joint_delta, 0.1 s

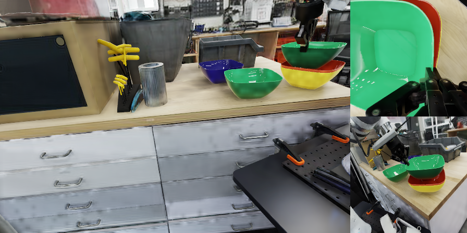R joints -8 -35 -8 -160 -30 133 -14, 356 -155 167, 10 -33 -94, -27 90 -35, 3. Camera -96 566 300, 82 -33 -47, -41 -91 -8

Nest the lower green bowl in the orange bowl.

R464572510470449587579497
